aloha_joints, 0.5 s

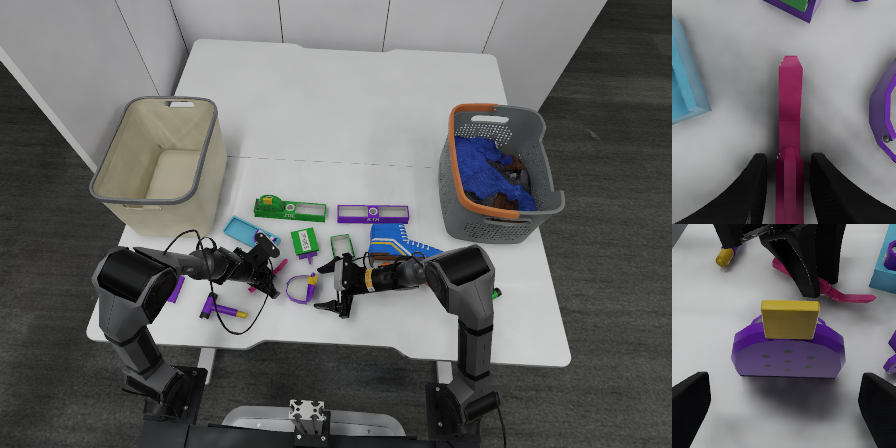R joints 25 123 -46 -75 -52 19, 259 6 39, 1 87 -50, 100 -1 0, 90. L joints -21 105 -37 -75 10 95, 295 148 16, 30 -30 -91, -70 -71 0, 25. Camera -98 -29 973, 51 1 -86, 5 -100 2
[-0.362, 1.838, -0.643, -1.315, 0.170, 1.651, 0.25, 0.438, 2.147, -0.806, -1.306, -0.905, 0.327, 0.90]

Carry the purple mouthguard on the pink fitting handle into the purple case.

[-0.359, 1.838, -0.652, -1.238, 0.179, 1.585, 0.04, 0.438, 2.147, -0.806, -1.306, -0.905, 0.327, 0.91]
